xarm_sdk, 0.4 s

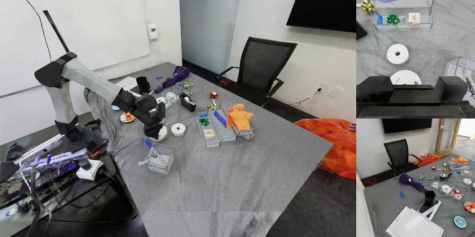R 351 -248 58, 46 -28 -84, -52 -85 0, 39. Camera 192 -728 610, 39 62 -67, 81 -58 -6
arm.set_servo_cartesian([350.9, -248.0, 58.0, -179.9, -32.7, -31.6])
arm.set_gripper_position(453)

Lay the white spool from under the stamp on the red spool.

arm.set_servo_cartesian([330.6, -224.7, 127.6, -180.4, -38.4, -29.9])
arm.set_gripper_position(411)
